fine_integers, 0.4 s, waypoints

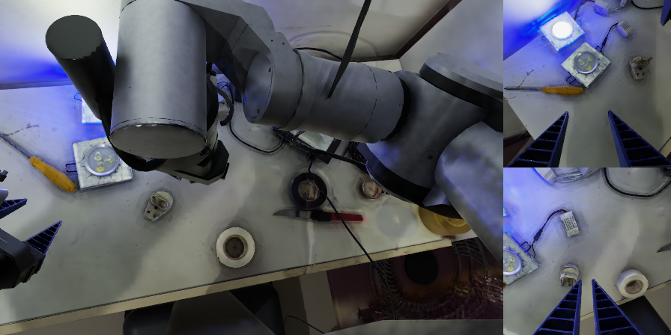R 248 -5 94, -2 -6 -100, -42 -90 6, 16. L 223 199 95, 48 -41 -78, -66 -75 -1, 55. Camera 135 6 623, 20 -20 -96, -17 -97 17
24785,-460,9384,30045,-6712,-148,1589,22302,19874,9465,25824,-9779,9181,5495

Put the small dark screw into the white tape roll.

22016,5234,6956,29313,-10957,-94,1560,22310,19896,9466,25819,-9789,9193,5430
